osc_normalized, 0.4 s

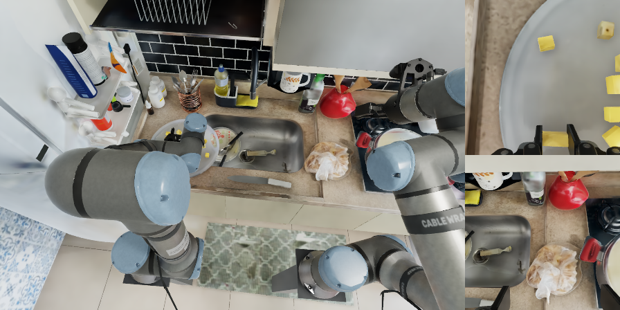R 377 -363 431, 50 1 -87, -1 -100 -2, 88. L 394 238 27, 0 25 -97, 100 0 0, 28. Camera -99 10 970, 51 3 -86, 7 -100 1

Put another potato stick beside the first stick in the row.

[0.000, 0.000, 0.000, 0.000, 0.000, 0.000, -1.00, 0.005, 0.000, 0.092, 0.000, 0.000, 0.000, 0.03]
